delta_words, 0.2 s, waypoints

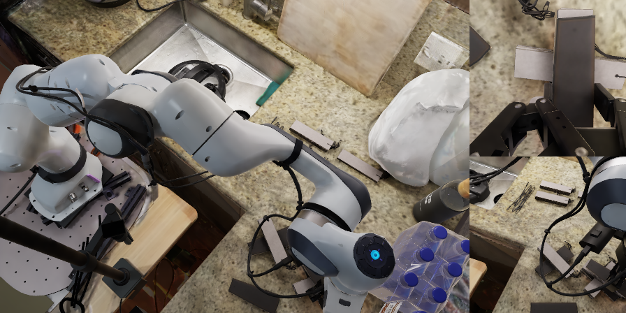R 218 941 83, -1 100 -4, 87 3 49, 44. Camera 1157, 0 91 41, 100 0 0

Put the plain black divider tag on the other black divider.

R left 3 up 17 away 7 tipaway 1 tipleft 1 close 41
